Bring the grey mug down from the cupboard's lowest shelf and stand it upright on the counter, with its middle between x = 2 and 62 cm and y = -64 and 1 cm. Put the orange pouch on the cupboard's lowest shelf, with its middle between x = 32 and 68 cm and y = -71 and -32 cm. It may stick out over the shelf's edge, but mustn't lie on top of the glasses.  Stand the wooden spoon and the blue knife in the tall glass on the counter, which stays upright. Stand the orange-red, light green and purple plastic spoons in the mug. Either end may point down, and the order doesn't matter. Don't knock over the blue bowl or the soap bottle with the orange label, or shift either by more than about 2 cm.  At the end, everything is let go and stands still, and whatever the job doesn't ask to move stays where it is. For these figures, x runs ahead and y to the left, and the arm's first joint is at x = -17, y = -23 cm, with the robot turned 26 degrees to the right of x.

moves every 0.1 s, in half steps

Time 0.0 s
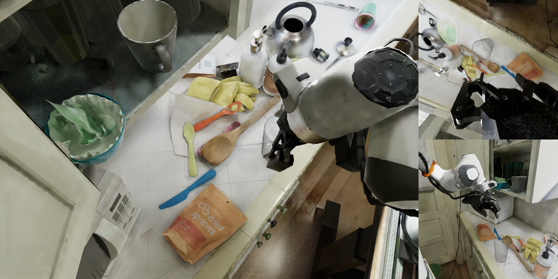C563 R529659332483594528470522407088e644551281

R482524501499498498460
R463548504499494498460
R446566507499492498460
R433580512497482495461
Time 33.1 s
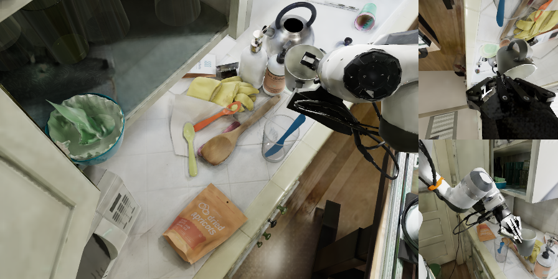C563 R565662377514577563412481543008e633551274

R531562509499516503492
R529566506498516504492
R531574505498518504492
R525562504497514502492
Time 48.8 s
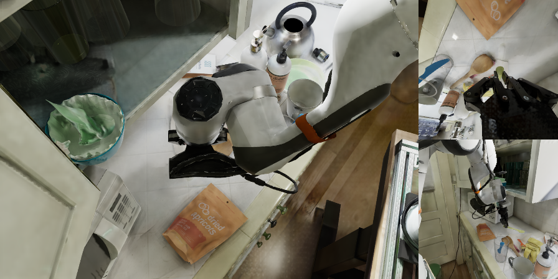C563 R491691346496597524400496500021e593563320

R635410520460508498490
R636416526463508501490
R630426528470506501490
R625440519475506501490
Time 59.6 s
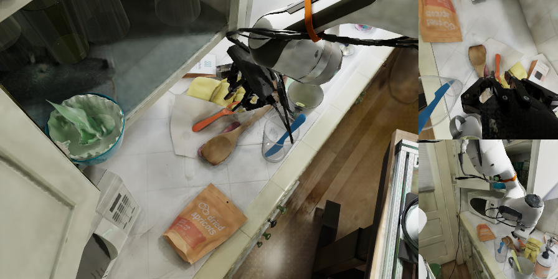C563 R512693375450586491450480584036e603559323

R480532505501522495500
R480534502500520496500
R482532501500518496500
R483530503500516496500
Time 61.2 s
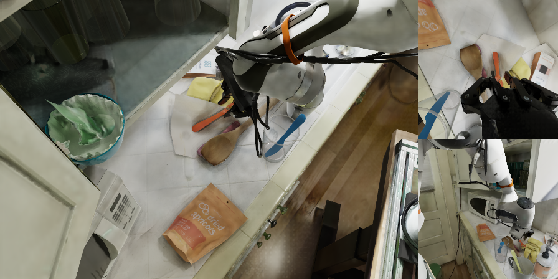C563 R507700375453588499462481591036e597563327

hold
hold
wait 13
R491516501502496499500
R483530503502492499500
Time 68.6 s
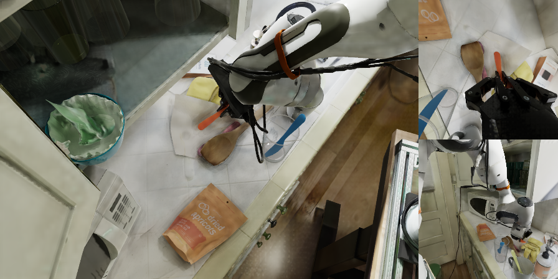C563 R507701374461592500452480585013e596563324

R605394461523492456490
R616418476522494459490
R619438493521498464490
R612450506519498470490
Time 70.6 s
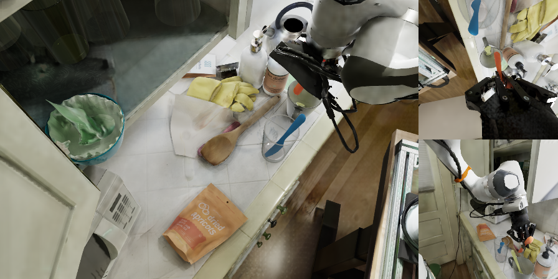C563 R563669383515594530435487575013e629548293

R543486526514502480490
R537488523513500483490
R529488522512500486490
R520490518510500489490
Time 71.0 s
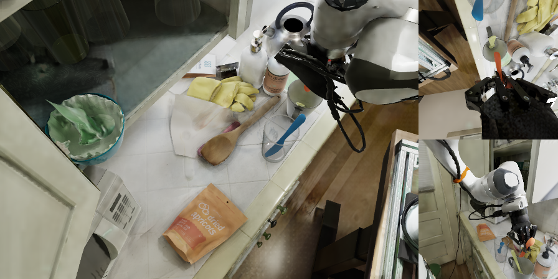C563 R568668384522592533434489574013e629548292

R517496518512500486490
R517500518514500480490
R517504520515500475490
R515508521514500473490
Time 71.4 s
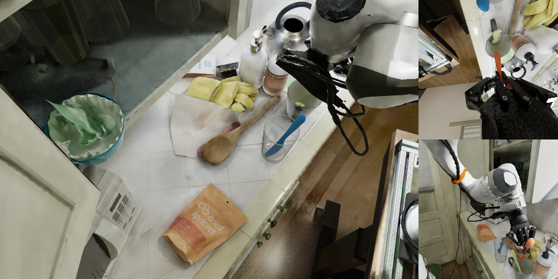C563 R571667384529588537432492573013e628549292

R506510522513500478490
R498508524511502487490
R493504527508502493490
R491498528507502496490
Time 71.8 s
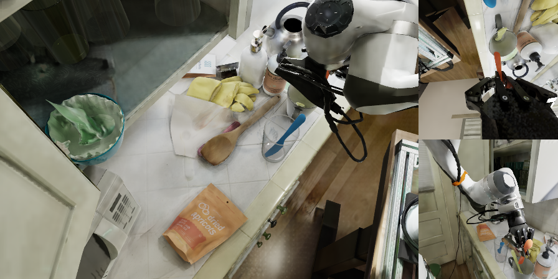C563 R573669384534586538432494573013e627549293

R491496528507500496490
R491498528507500496490
R490500522505500497490
R493504516
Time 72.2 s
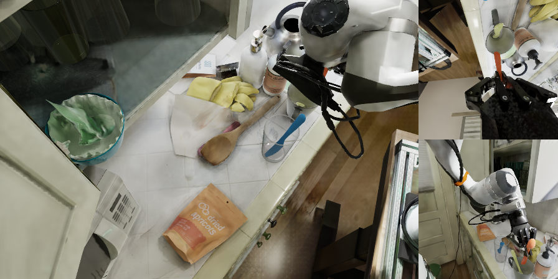C563 R572668387535584541432493573013e625549294

R495504508
hold
hold
R502496499
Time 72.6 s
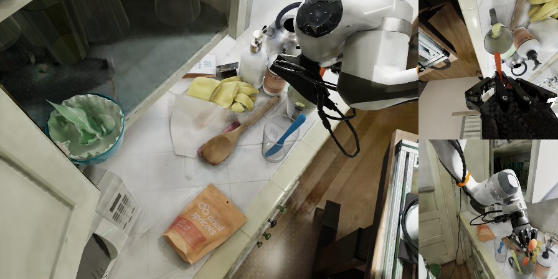C563 R571669388536584541432493573013e624549296

R503496498
R503496498
R503496498
R502496496
R502496496
R502496496
R502496496
R502498496
R502500496
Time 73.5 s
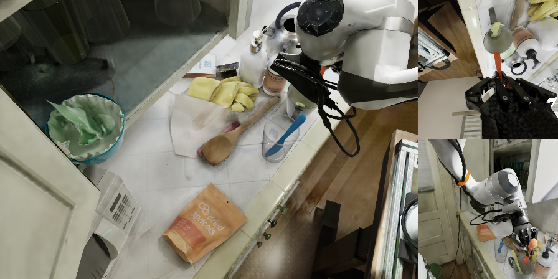C563 R571668388536584541432493573013e624549295

R502502496
R502504496
R501502497
hold
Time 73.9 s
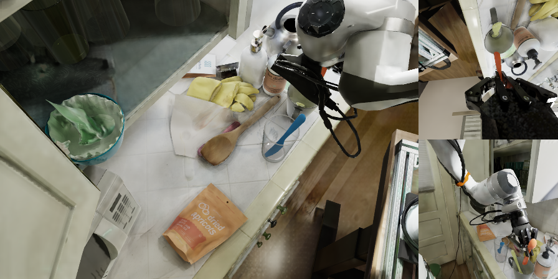C563 R572668387536584541432493573013e624549295

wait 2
R497528499
R496558498
R495578499
R489588502
R489584504
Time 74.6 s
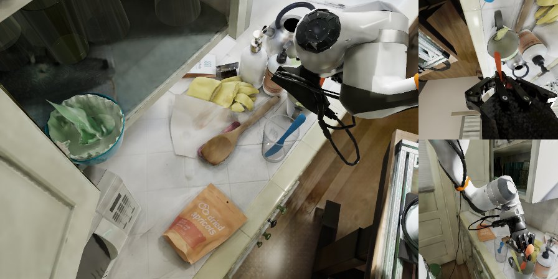C563 R573676386537583541431494572013e622549298

R488562507
R487552510
R487544510
R486540511
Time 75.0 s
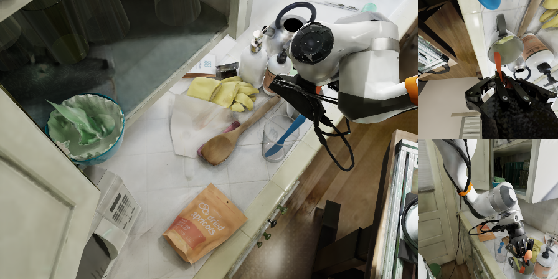C563 R573682386537583541431495572013e618550302

R487538510
R487538510
R487536510
R487536510
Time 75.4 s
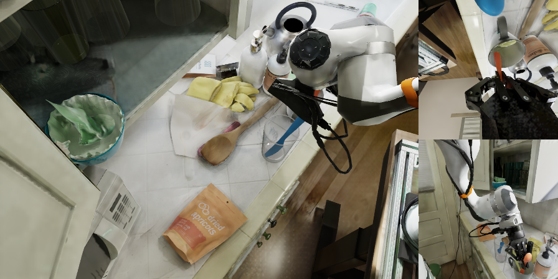C563 R573685385537583541431495572013e616550304

R486534511
R486530511
R486524511
R487518513
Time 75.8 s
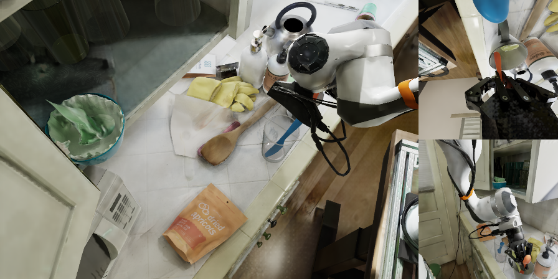C563 R573688385537583541431495572013e615551306

R487516513
R485514514
R488514512
R491510508
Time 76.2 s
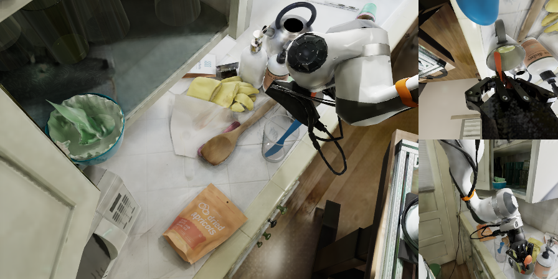C563 R571689386536584541432493573013e614551307

R496506505
hold
hold
R501496497
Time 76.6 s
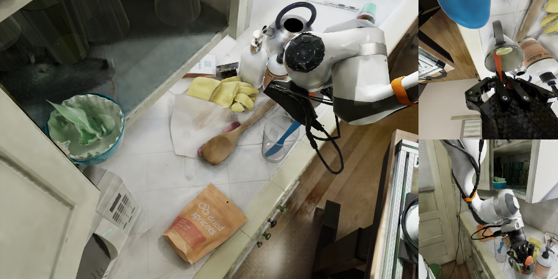C563 R571690387536584541432493573013e613552308

R501496497
R501496497
R502496499
R503496498
R503496498
R503496498
R503496498
R503496498
R503498498
R503498498
R503500498
R503500498
R503500498
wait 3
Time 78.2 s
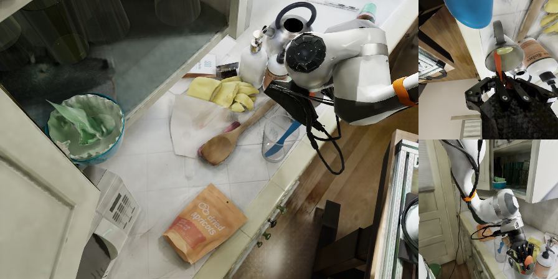C563 R571689387536584541432493573013e613552308

R500500500499500498531
R500500500499500498531
R500500500499500498531
R500500500499500498529
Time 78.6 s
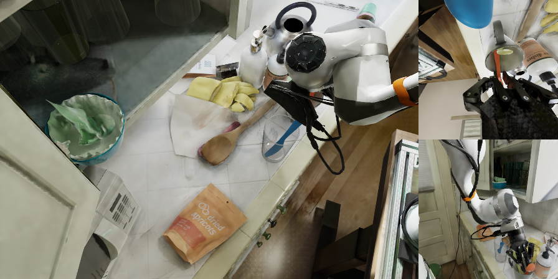C563 R571689387536584541432493573028e613551308

R500500500499500498520
R500500500499500498512
hold
hold
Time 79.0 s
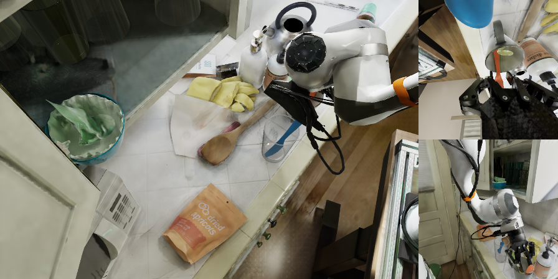C563 R571689387536584541432493573044e613551308

hold
hold
hold
hold
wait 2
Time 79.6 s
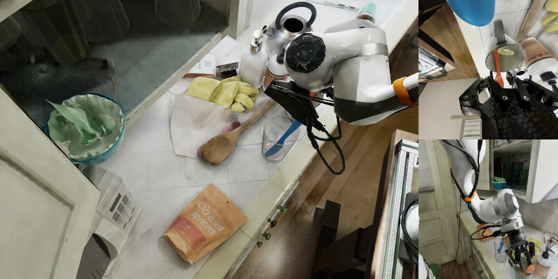C563 R571689387536584541432494573044e614551307

R480462486
R462426471
R439414464502500503500
R425414463503500505500
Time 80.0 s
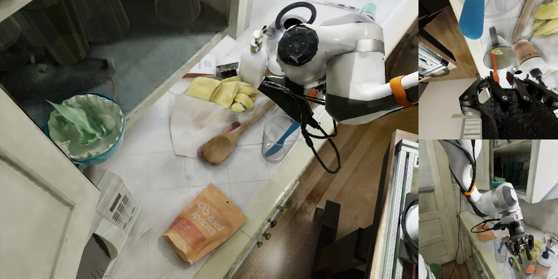C563 R565682384536584540432494573044e615551304

R423428464503500505500
R444454475
R439476480500502504500
R430490481
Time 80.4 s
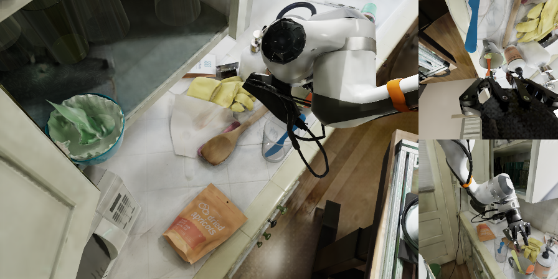C563 R555674379534584542432491573044e616550300

R417498477500502504500
R426504481
R422518481500506504500
R419528481501508506500
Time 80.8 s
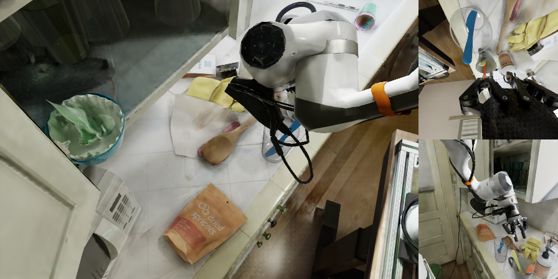C563 R544673376531585542431490571044e612551302

R410534477500508507500
R423530480501508506500
R424536478501510506500
R425542475501510506500
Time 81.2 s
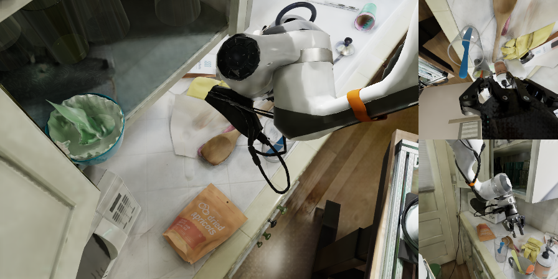C563 R533676372529586542431489572044e606553306

R417548470501510506500
R432542475500508504500
R438556474500508504500
R444566473499508505500
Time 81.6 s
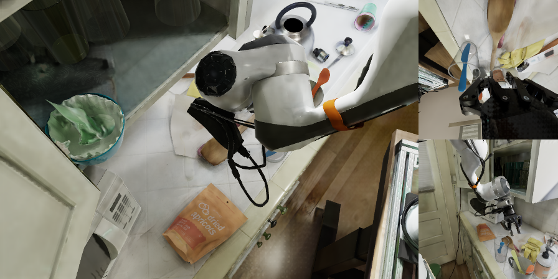C563 R524682367528587540432488573044e599556309

R448576471500508507500
R454568476500506507500
R462568487500504507500
R472564500499502510500
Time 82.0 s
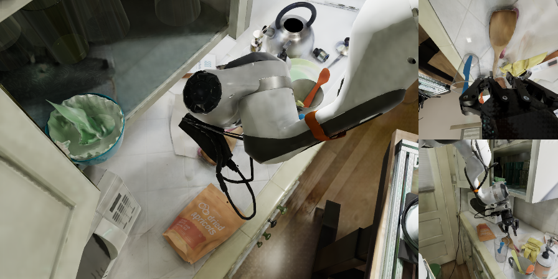C563 R520691362529588537433490574044e593560312

R479560508501502509500
R484554512501500509500
R488546514502500508500
R488538514502502508500
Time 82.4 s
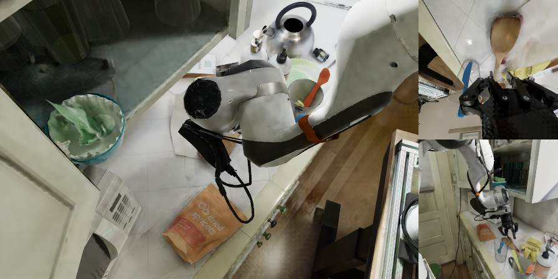C563 R519698361527589535433492573044e590562314

R488534514503502510500
R488532514503502510500
R488532514503500510500
R490532515502500508500
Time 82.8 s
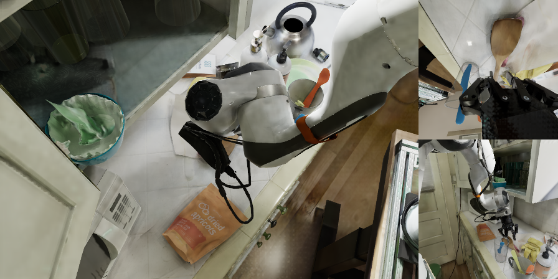C563 R518701361526590535432491573044e588563315

R492528514504502507500e484510500
R492522514504502507500e487508498
R491516512504502507500
R490512506504502507500
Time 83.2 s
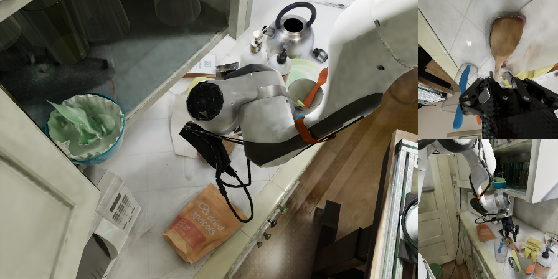C563 R519702363526590535432491573044e587564316

R491510505504502507500
R491510505504502507500
R493510504503502505500
R498508504
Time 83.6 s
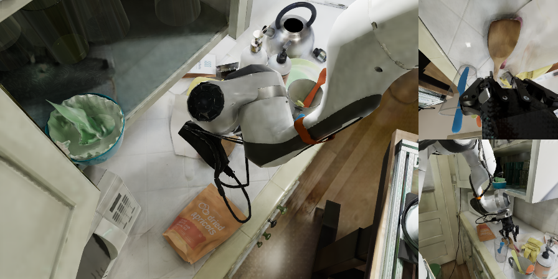C563 R517703363524590535433489574044e587564315

R499504503
hold
hold
hold
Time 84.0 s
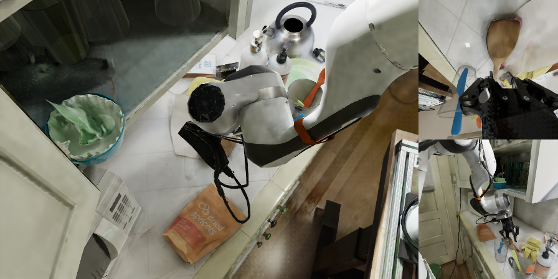C563 R517704363524590536434488574044e586565316

hold
R511514510501498495500
R517526520501498490500
R522536526502498487500
R520538526502498487500
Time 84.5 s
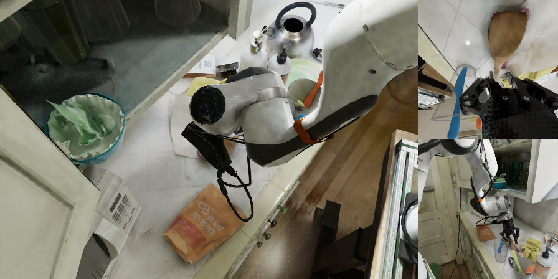C563 R520707365526589537432490573044e585566317

R512534521501498490500
R503528517
R498524513
R497520511
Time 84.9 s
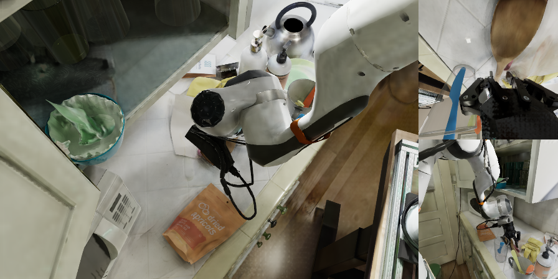C563 R522711367528588537431492572044e583568318

R496516509
R493516509e484510496
R493516509e483510494
R494514506
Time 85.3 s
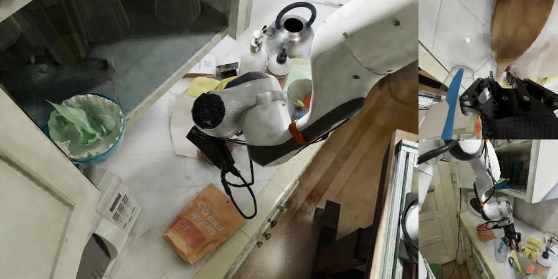C563 R522713368529588538431491572044e581569318

R495514503
R494510501
R492506502
R492504502
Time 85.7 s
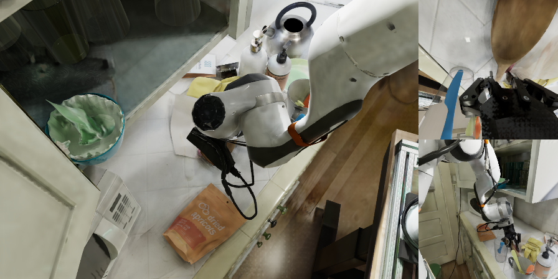C563 R522714369529588538431491572044e580570318

R492502502
R496502500
R497502499
hold
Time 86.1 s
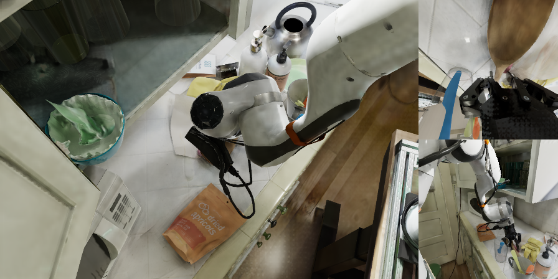C563 R521715369528588538431491572044e580571318

hold
hold
hold
hold
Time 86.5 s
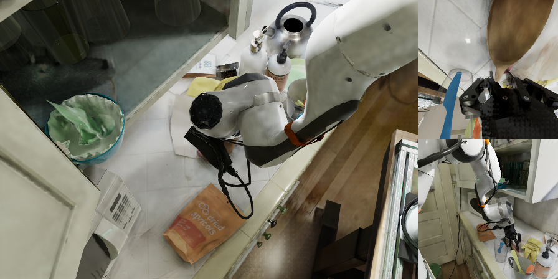C563 R521715369528588537432491573044e580571318

hold
hold
hold
hold
hold
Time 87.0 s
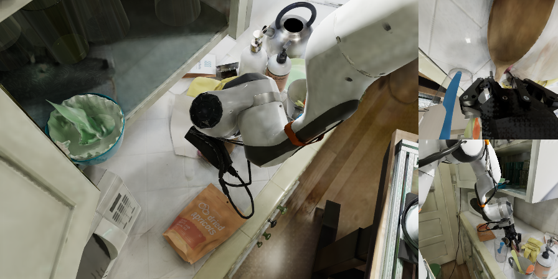C563 R521715369529588537432491572044e580571319

R502498499500500500460
R502498499500500500460
R502498499500500500460
R502498499500500500467
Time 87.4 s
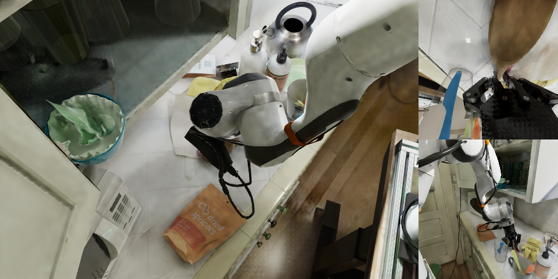C563 R521715369529588537431492572025e580571318

R502498499500500500475
R502498499500500500475
R502498499500500500475
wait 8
R482470478
R463442457497498502490
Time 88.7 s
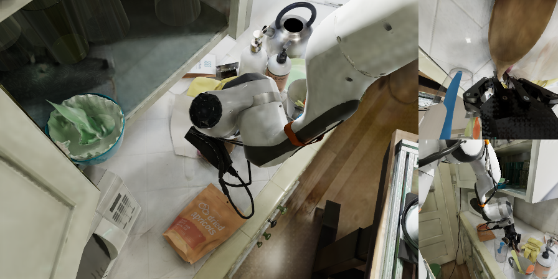C563 R521714368529588537432492573024e581570318

R453404437492494507490
R453374428489492513490
R478356436482486520490
R511350447473482525490
